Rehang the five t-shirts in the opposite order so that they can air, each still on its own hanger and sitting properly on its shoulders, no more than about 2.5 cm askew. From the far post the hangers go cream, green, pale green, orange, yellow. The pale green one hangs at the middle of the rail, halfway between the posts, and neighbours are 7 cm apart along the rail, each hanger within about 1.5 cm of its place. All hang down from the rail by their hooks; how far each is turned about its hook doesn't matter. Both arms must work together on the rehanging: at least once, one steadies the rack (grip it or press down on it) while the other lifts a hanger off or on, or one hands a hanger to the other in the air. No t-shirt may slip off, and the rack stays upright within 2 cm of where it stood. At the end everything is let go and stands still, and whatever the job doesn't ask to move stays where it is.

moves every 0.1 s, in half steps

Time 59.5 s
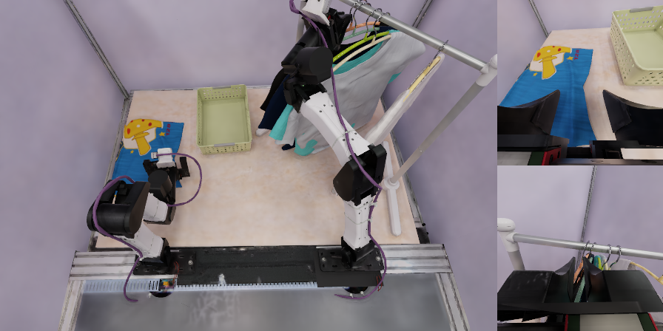C562 R558605411563462568568486428018 L420723379483517597598512515092

hold
hold
hold
hold
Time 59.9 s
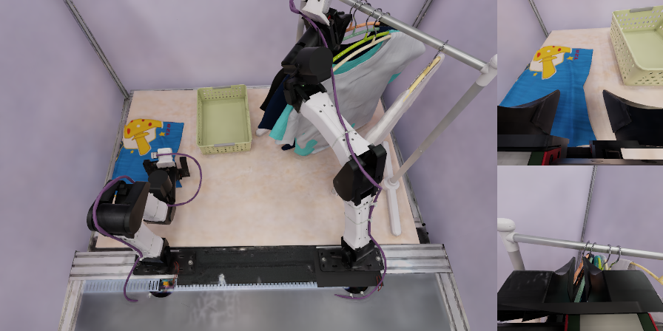C562 R558604412563462568568486428018 L420723379483517597598512515092

hold
R503498497
R503498495
R505496493
R508496491
R508496491
R506496492
R506498492
R506498492
R506498492
R506498492
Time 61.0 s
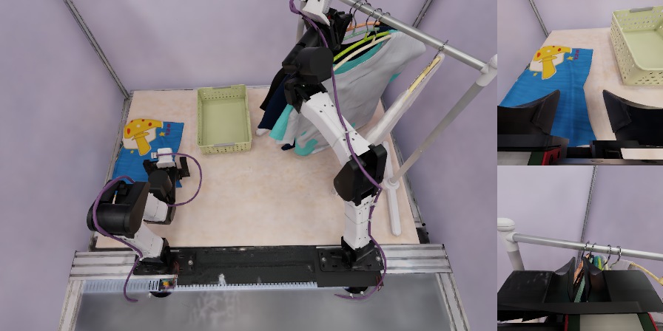C562 R559605412563462568568485428018 L420723379483517597598512515092

R505496490
R501494489
R498492489
R498492491
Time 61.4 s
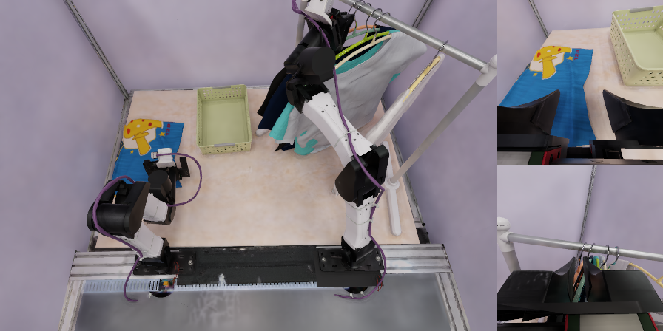C562 R560604411563462567568485428018 L420723379483517597598512515092

R497496494
hold
hold
hold
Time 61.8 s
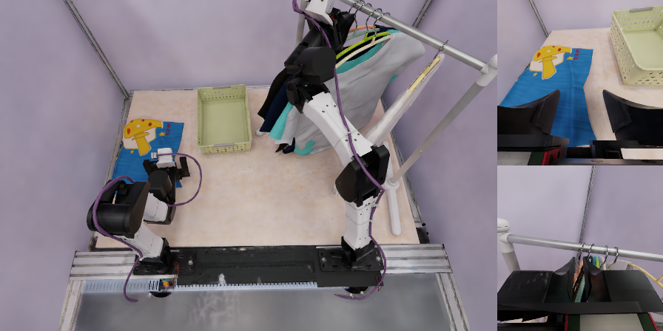C562 R560604411563461567568485428018 L420723379483517597598512515092

hold
hold
hold
hold
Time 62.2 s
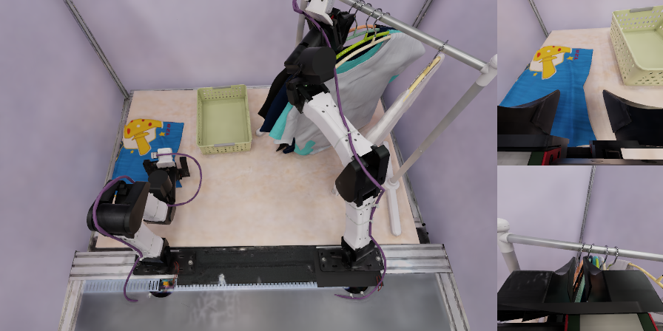C562 R560604411563462567568485428018 L420723379483517597598512515092

hold
hold
R500498500501500499482
R500498500501500499482
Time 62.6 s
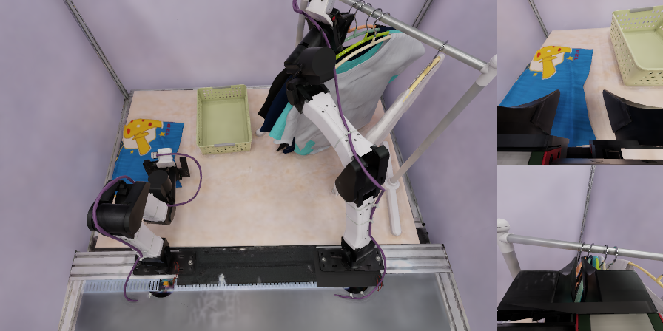C562 R560604411564462567568486428008 L420723379483517597598512515092

R500498500501500499489
R499498501501500499494
R499498501501500499494
R499498501501500499494
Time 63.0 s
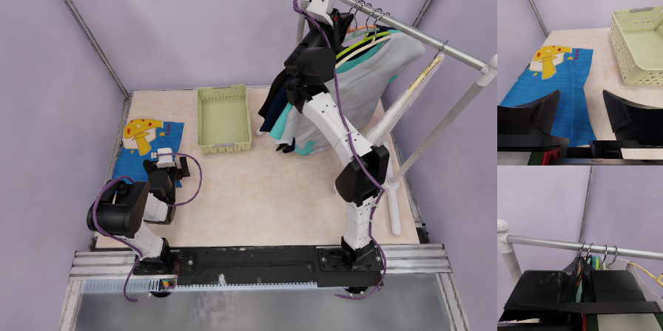C562 R560604410564462567567487427006 L420723379483517597598512515092

R500500503500496497494
R498498504500490497494
R497498505500486497494
R496496504500484497495
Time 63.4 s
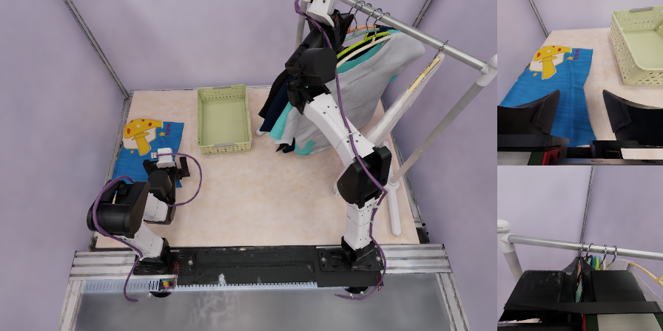C562 R560604410563462568569487429006 L420723379483517597598512515092

R491490505500482497495
R488486505500480497494
R483478505502482496494
R482468500502484496495
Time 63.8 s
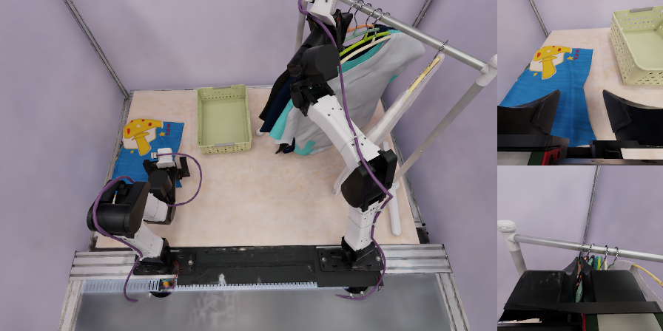C562 R559604410559463571573487433006 L420723379483517597598512515092

R478460496502488496494
R475450490503490497494
R470442484506492497495
R464452487503494497495
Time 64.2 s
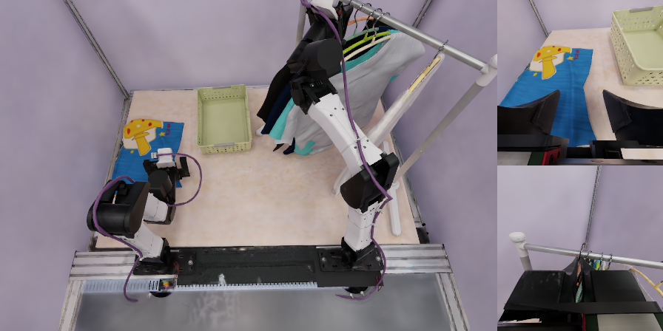C562 R557596407557461572575491435006 L420723379483517597598512515092

R462478496497496494495
R461502508492498491495
R467516514489500491495
R474516513489502491495
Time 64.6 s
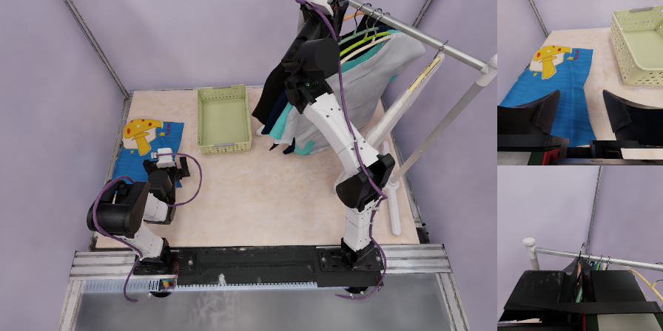C562 R553593405556461573577490437006 L420723379483517597598512515092

R477508507493502493495
R477502502495502494495
R482502500
R486502505
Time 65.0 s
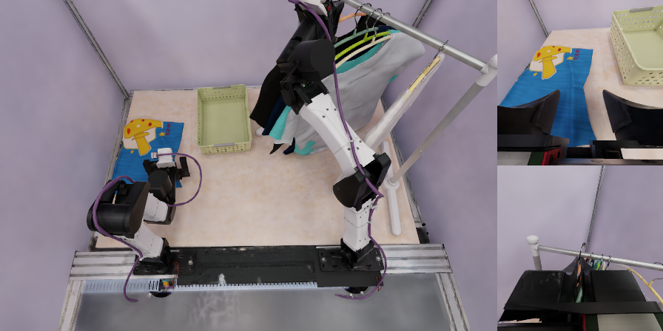C562 R550593404555461574576488436006 L420723379483517597598512515092

R491506508
R494506511
R494506511
R492506509
